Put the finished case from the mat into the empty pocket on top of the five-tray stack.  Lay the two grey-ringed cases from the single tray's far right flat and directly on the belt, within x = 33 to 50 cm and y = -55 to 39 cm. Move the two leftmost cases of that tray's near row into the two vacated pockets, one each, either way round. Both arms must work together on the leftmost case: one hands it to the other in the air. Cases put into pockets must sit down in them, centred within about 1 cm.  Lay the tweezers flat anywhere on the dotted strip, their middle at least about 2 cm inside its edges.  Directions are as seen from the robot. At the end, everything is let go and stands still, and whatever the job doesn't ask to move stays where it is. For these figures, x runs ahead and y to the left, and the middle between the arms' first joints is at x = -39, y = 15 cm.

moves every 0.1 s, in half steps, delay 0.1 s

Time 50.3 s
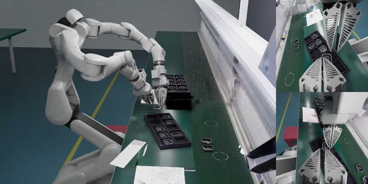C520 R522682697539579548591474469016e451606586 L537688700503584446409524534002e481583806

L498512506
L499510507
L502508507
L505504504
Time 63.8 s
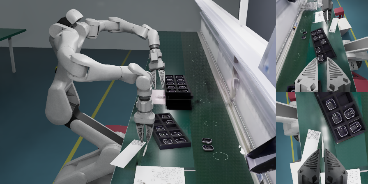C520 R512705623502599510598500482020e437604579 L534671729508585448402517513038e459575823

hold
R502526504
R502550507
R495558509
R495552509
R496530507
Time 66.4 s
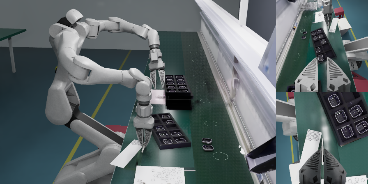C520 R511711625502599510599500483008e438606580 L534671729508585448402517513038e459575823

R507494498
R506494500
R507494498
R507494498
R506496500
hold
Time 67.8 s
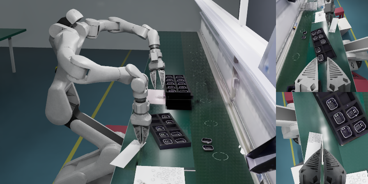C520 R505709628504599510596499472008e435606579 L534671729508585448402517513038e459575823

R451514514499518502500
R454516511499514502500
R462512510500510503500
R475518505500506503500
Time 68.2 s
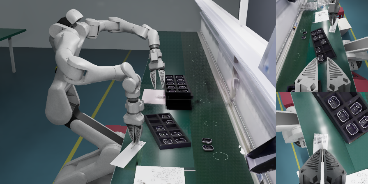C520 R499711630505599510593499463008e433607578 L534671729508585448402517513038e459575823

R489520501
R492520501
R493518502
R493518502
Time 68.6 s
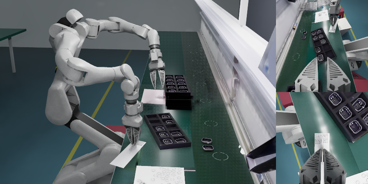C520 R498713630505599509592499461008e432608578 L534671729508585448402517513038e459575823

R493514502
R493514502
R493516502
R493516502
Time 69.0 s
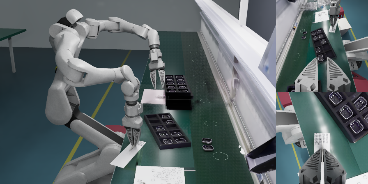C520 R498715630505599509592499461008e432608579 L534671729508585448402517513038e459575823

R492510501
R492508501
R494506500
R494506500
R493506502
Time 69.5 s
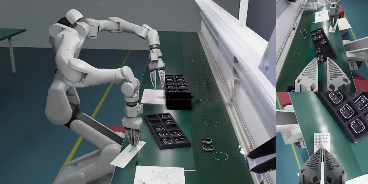C520 R497716631505599509592499461008e432609579 L534671729508585448402517513038e459575823

R494504500
R497502500
hold
hold
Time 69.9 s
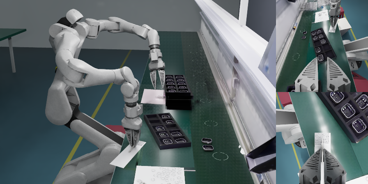C520 R497716631504599509592500461008e432609579 L534671729508585448402517513038e459575823

hold
R500500500500500500514
R500500500500500500512
R500496500500500500508
R500492500
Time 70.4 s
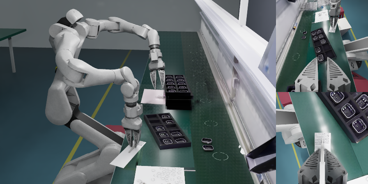C520 R497716631504599509592500461019e432609579 L534671729508585448402517513038e459575823

R500468500
R501444498
R503426481500500497521
R503422466500500497521
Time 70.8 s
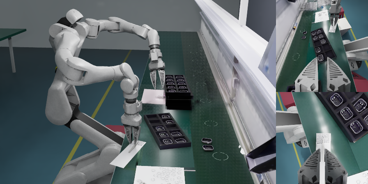C520 R496710631504599510592500462023e431606578 L534671729508585448402517513038e459575823

R505420454500502497512
R504420456
R505428460
R507434464
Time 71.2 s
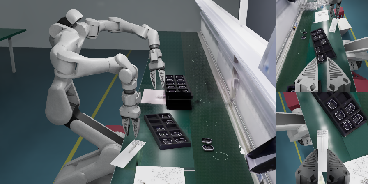C520 R495696623504599510592501461039e426599575 L534671729508585448402517513038e459575823

R507460480
R504484493
R503494497
R503494497
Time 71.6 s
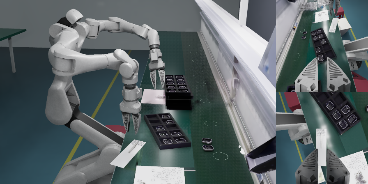C520 R495690620503600509592501461039e424597574 L534671729508585448402517513038e459575823

R503496497
hold
hold
hold
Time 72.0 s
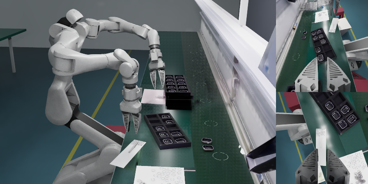C520 R496689620503600509592500461039e424597574 L534671729508585448402517513038e459575823

hold
hold
hold
hold
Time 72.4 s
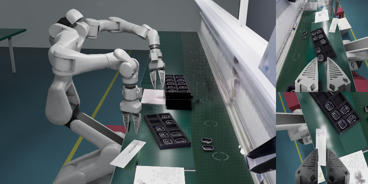C520 R496689620503600509592500461039e424597574 L534671729508585448402517513038e459575823

hold
hold
hold
hold
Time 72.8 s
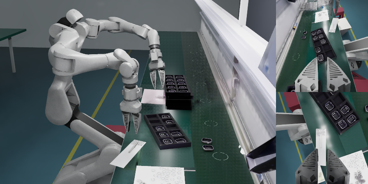C520 R496689620504600509592500461039e424597574 L534671729508585448402517513038e459575823

hold
hold
hold
hold
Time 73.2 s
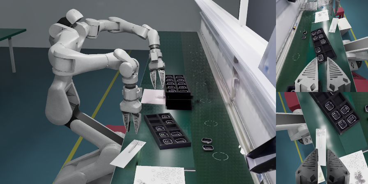C520 R496689620504600509592500461039e424597574 L534671729508585448402517513038e459575823

done
